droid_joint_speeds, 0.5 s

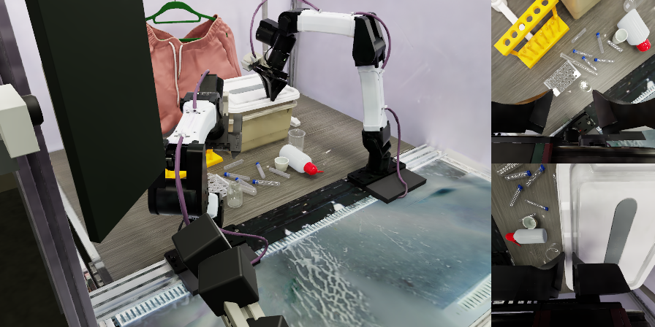R joints 20 103 102 -74 -23 -65, 335 -135 200, 6 45 -89, 100 -2 6, 16. L joints -40 40 41 -46 -1 -1, 164 172 166, 56 -44 -70, -62 -79 0, 87. Camera -684 659 723, 71 -48 -52, -57 -82 0

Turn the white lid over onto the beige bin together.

[-0.01, -0.04, -0.23, 0.22, -0.02, -0.01, 1.00, 0.00, 0.00, 0.00, 0.00, 0.00, 0.00, 0.00]
